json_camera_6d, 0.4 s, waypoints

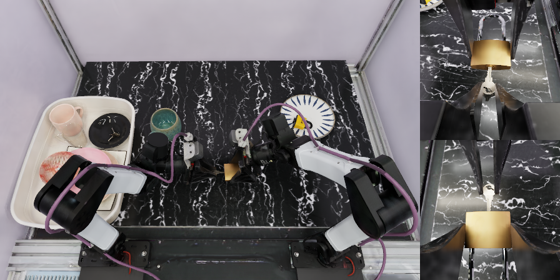R 68 92 938, -88 31 36, -4 -80 59, 57. L 8 93 938, 98 5 20, 7 83 -55, 19. Camera 962, -2 -51 -86
{"right": {"position": [0.068, 0.092, 0.938], "rotation": [-0.477, -0.507, -0.717, -0.037, -0.804, 0.593], "gripper": 0.057}, "left": {"position": [0.008, 0.093, 0.938], "rotation": [0.188, -0.556, -0.810, 0.071, 0.830, -0.553], "gripper": 0.019}}

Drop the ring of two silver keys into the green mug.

{"right": {"position": [0.064, 0.088, 0.935], "rotation": [-0.455, -0.489, -0.744, -0.052, -0.820, 0.570], "gripper": 0.017}, "left": {"position": [0.013, 0.087, 0.937], "rotation": [0.167, -0.547, -0.820, 0.070, 0.836, -0.544], "gripper": 0.000}}
